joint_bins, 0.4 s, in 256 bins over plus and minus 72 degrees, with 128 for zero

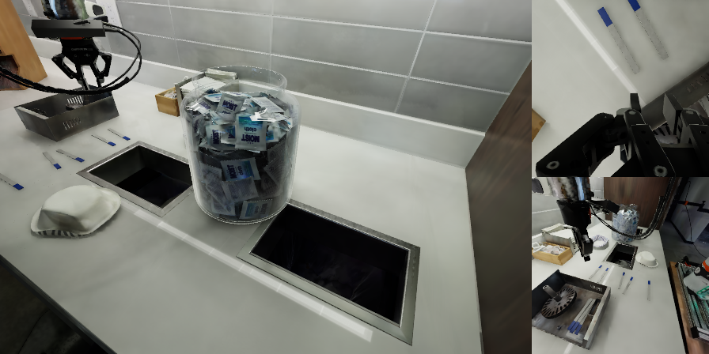R joints 13 16 12 -108 -3 125 -31, 560 265 132, -1 2 -100, -84 54 2, 28. Camera 224 -541 395, 66 43 -61, 56 -83 3

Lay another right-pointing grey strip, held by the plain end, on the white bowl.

125 135 131 125 124 138 102 81
